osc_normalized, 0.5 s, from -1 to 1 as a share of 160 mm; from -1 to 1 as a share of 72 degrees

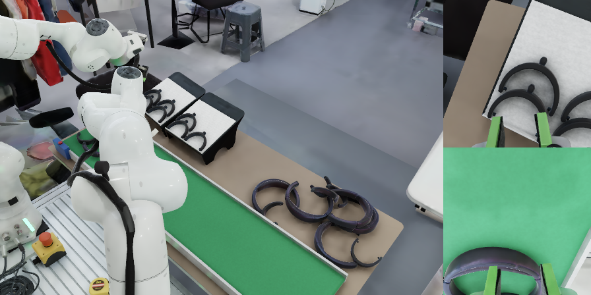R 369 255 135, -6 30 -95, -98 -21 0, 31. L 604 450 215, 49 23 -84, 43 -90 1, 25. Camera -104 -720 1051, 52 52 -67, 71 -71 0

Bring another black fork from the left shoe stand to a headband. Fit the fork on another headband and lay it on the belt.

[0.354, -0.772, 0.164, 0.014, 0.002, 0.026, 0.23, 0.090, -0.273, -0.128, 0.011, -0.106, 0.157, 0.38]
